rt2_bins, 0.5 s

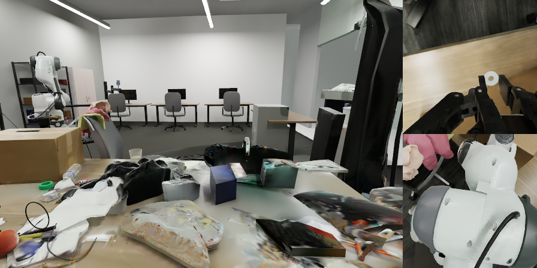R 419 -83 150, 8 3 -100, 77 64 8, 18. Camera 2338 -58 540, -79 58 -22, 59 80 0

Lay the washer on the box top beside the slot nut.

0 143 118 221 129 128 87 255
